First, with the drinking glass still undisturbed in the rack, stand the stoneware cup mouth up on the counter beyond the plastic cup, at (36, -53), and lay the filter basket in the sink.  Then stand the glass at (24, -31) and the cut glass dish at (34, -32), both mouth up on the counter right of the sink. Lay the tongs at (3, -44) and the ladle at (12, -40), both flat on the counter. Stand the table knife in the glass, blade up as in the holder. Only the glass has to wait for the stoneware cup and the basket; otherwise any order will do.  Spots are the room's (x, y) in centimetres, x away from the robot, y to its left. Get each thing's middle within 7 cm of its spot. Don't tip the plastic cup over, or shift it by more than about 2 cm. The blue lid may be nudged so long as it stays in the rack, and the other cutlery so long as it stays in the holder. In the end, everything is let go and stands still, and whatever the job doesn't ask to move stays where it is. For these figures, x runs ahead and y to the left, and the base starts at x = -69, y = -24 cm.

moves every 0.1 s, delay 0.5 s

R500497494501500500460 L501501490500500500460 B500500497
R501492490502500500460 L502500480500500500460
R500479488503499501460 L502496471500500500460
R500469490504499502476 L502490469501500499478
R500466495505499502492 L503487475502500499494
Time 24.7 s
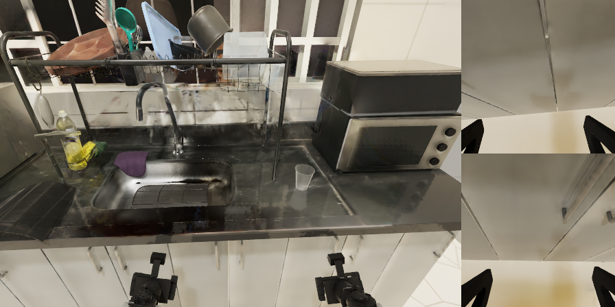C531 R586689363507563577599485503089e581656212 L439689364488563577598519499089e449656213 E500531

R501456498507499503500 L503470484505500498500
R499445499508499504500 L504453492507500496500
R499436499509499504500 L502437497509499495500
R498436500509498504500 L502435499509499495500
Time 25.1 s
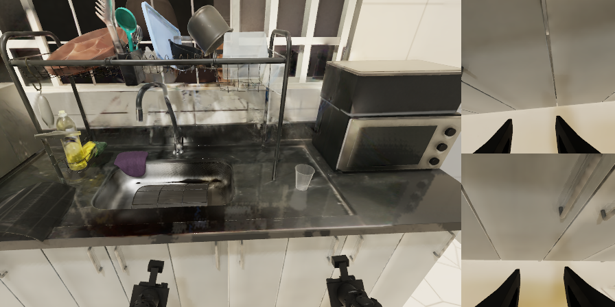C531 R586684359506562578599486503035e581656208 L439688356488563577598519500035e449655206 E500531

R498437500509498504500 L504437498509500495500
R499437500509499504500 L504439498509500495500
R497436501509499504500 L503439498509499495500
R495436501509498504500 L504438498509499495500
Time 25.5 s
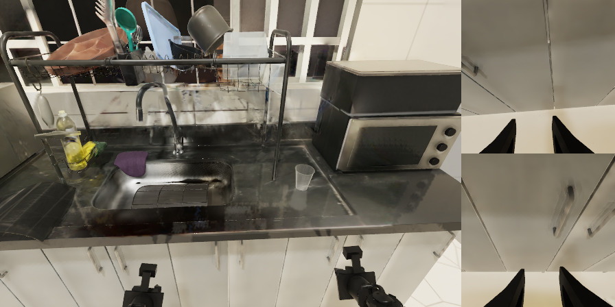C531 R587669358503556583599490503030e582655205 L439678350490559580599516501032e449655198 E500531

R488435504508496504500e508500523 L503436500509500495500
R483436505506494503500e511499529 L500435501509500496500
R479436506505493502500 L494435503509500498500
R477435506505493501500 L491436505509500499500
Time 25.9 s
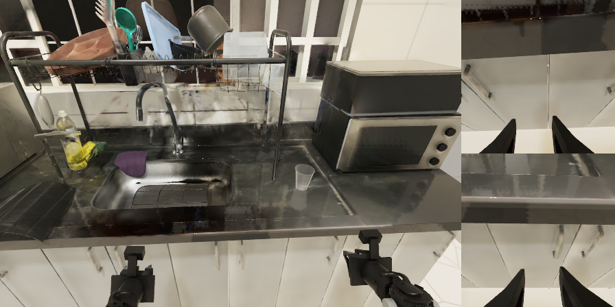C531 R587643356498546589600497504030e583655206 L439650349492547588600508505032e452655198 E500531

R474434505503491500500e600468541 L488436506508500501500e481500532
R472426505503490500500e606457552 L489435505508500501500e453494530
R466416504503489501500e604448563 L487433505509500502500
R472427503503491500500e590450555 L491456503505501502500e441488516
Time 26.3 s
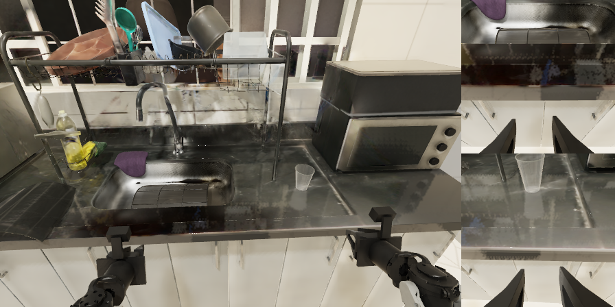C531 R582620356489538592599504510030e586655213 L439626349494537593600501506032e453656203 E500531

R471422503503490500500e576449561 L490452503505501503500e437482520
R468417503503489501500e566446567 L488442504507501503500
R477433502504492500500e555452553 L493456503506501503500e452481519
R477430503504493500500e540455555 L491453503506500503500e461482522
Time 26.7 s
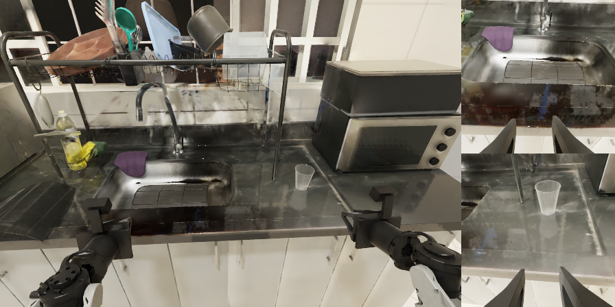C531 R576605358482535592598507517030e604650222 L434603351494527596600498507032e445655213 E500531

R476428503504492500500e531454559 L491451502506500502500
R474423505504492501500e523451563 L489438503508501501500
R472418504501491500500e524439571 L485433497509499502500e456470529
R473412505499491497500e528422576 L487436491508499503500e452466522
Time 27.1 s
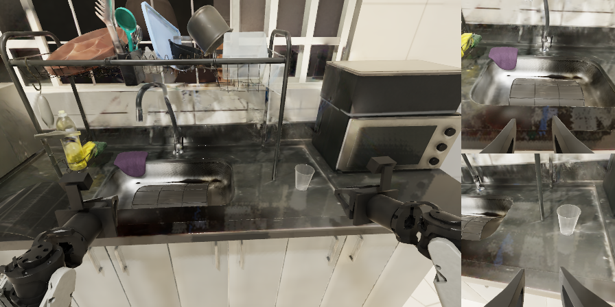C531 R567587359472532590596509527030e622639236 L430586352494521598600498506032e425649220 E500531

R481428504499494497500e531425560 L494460493505500503500
R481419505496493495500e531409566 L493460488505499502500
R479409504494493494500e530392571 L491455482505499501500e473477509
R484420504495494494500e531399557 L495466486504500502500e469475501
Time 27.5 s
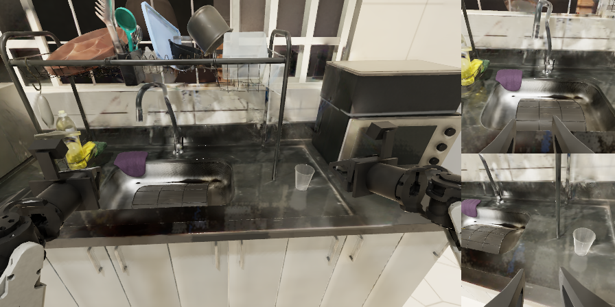C531 R559569359464529588593510535030e631627252 L425567353494512599600498507032e412642229 E500531

R481409503493493493500e527383561 L492459484506499503500
R486420502494495493500e529390548 L496476490503499502500
R490430502495496494500e530398536 L500488495e480482495
R487417502493495493500e522386542 L497477490502499501500e472474495
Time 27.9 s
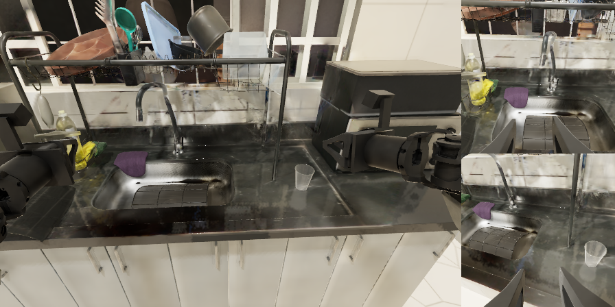C531 R553556360458531585591510541030e636615265 L420550349492505600600499508032e399633235 E500531

R492426502494497494500e523395532 L497480491
R488412502493496493500e516381536 L492461484505498503500
R491422502494497494500e517390527 L497476490503500501500e479477495
R487408502492495493500e511375528 L494466486505499501500e472468493
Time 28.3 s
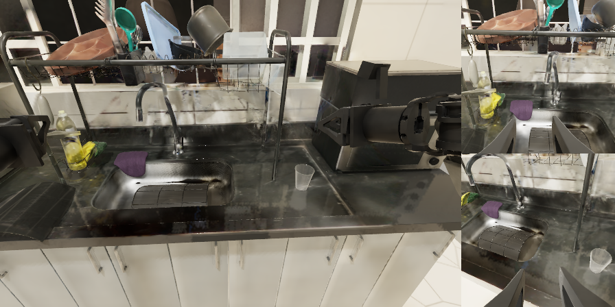C531 R549545360455535582589509545030e640601274 L417536344490499600600499509032e391626237 E500531

R491417502493496494500e513383520 L497478491502499502500
R494426501494498495500e514392512 L500488495
R490412501493496494500e511373510 L497478490503500501500e481475491
R494420501494497495500e515376500 L497481491e476470484
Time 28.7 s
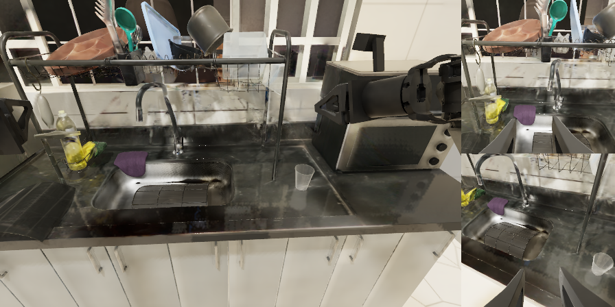C531 R545536361452540579587508549030e643587281 L415527340489496599599499511032e384619236 E500531

R497428501495499495500e516385494 L498486494502499503500e476470482
R493413501493497495500e517356483 L497478491502499503500
R496420501494498495500e521348471 L498485493
R500427501495499497500e522355466 L499488496e493475481
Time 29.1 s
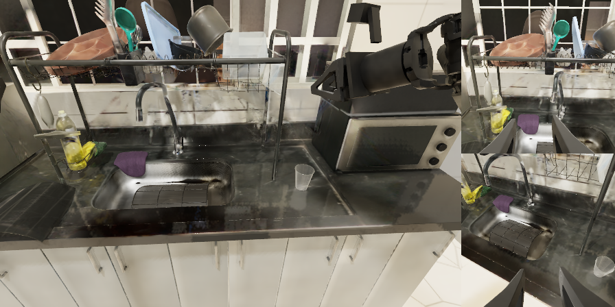C531 R542527361451544575585507552030e644573285 L412519337488492599599499511032e377610234 E500531

R500423502494499497500e519347460 L501492498e491471475
R500421503493499496500e516338455 L502492498499500501500
R499417505494496495500e511329450 L500485495
R507439504495501498500e516355448 L502493499e500480484
